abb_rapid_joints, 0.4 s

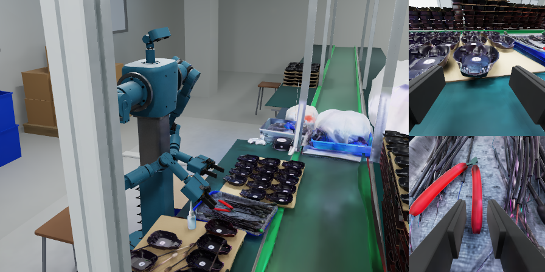R joints 92 -89 28 101 -41 -77 -117, 375 -183 28, 75 1 -66, 0 -100 -1, 22. L joints -60 -85 157 -91 113 59 -101, 307 114 44, 97 -18 -18, -18 -98 1, 70. Camera 850 -1618 913, -32 88 -34, 94 34 0
T_ROB_R: MoveAbsJ [91.6,-89.4,28.1,100.8,-41.1,-76.8,-116.8], vmax, fine, tool0;
T_ROB_R: g_MoveTo 21.8;
T_ROB_L: MoveAbsJ [-60.3,-84.8,156.6,-91.4,112.6,58.9,-101.3], vmax, fine, tool0;
T_ROB_L: g_MoveTo 69.8;

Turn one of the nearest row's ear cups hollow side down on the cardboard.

T_ROB_R: MoveAbsJ [91.5,-89.5,28.0,101.4,-41.1,-77.4,-117.3], vmax, fine, tool0;
T_ROB_L: MoveAbsJ [-61.0,-84.4,156.5,-90.8,112.7,58.8,-102.3], vmax, fine, tool0;
T_ROB_L: g_MoveTo 70.1;
